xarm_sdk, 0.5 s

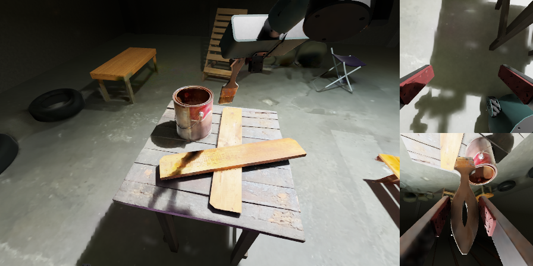R 801 -110 393, 72 17 -67, -22 98 1, 35. L 467 410 -307, 44 1 -90, -2 -100 -2, 86. Base. Camera 346 -2 553, 74 -1 -67, 0 -100 0
right.set_servo_cartesian([801.2, -109.9, 393.1, 178.9, 48.1, -168.2])
right.set_gripper_position(343)
left.set_servo_cartesian([467.4, 409.6, -307.0, -178.9, -26.0, -1.6])
left.set_gripper_position(850)
base.move(0.0, 0.0, 0.0)

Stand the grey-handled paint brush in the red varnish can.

right.set_servo_cartesian([801.1, -109.9, 392.8, 178.9, 48.1, -168.2])
right.set_gripper_position(0)
left.set_servo_cartesian([467.3, 409.5, -307.2, -178.9, -26.0, -1.6])
base.move(20.1, -12.4, 2.5)
